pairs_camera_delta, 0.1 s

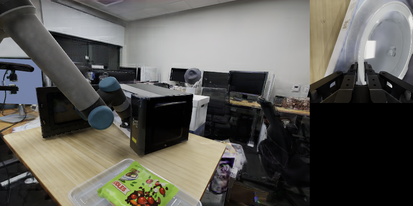R -111 121 799, 26 69 67, 46 -71 54, 11. Camera 371, 6 -97 -23

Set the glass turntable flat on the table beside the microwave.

position x=-4 y=-9 z=-7 rotation rx=+2.6 ry=+0.5 rz=-1.4 grip=-11
